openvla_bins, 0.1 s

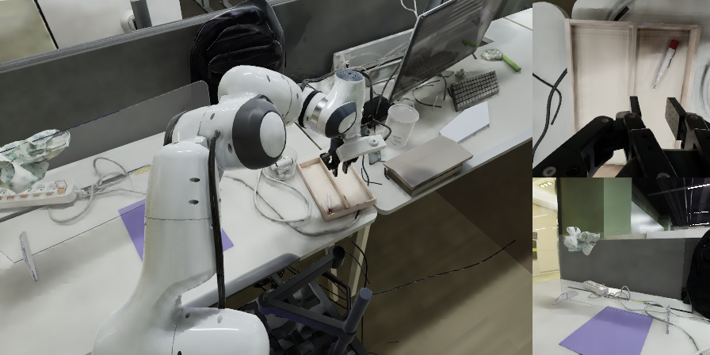R 234 -21 1146, 8 68 73, -94 29 -17, 31. Camera 981, 0 -67 -75

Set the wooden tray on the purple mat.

130 128 129 127 128 129 88
